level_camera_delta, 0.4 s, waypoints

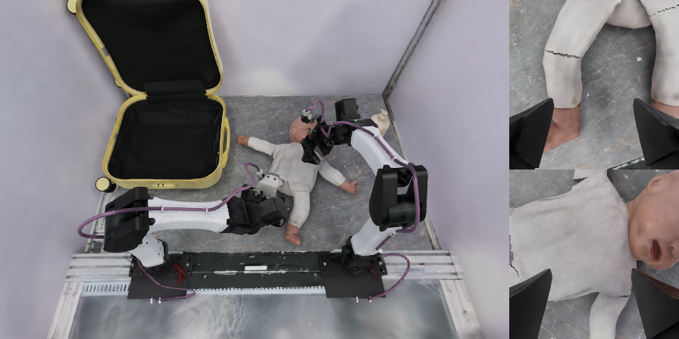R 182 808 549, -62 71 33, 53 7 84, 87. L 18 844 349, 25 66 70, 94 -1 -33, 82. Camera 937, -1 86 50, 100 1 0

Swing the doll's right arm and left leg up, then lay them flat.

R372506573485492487501 L603501473507508495501
